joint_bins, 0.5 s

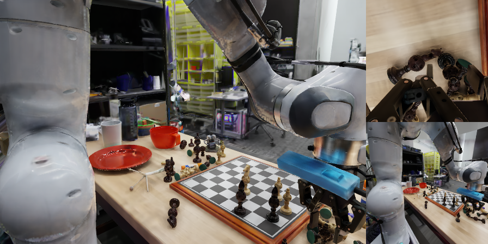R joints -14 5 -14 -134 2 139 -16, 447 -239 54, -2 0 -100, 24 97 0, 46. Camera -67 -381 409, 63 73 -25, 76 -66 -1

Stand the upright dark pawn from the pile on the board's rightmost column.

128 128 128 128 128 128 128 141
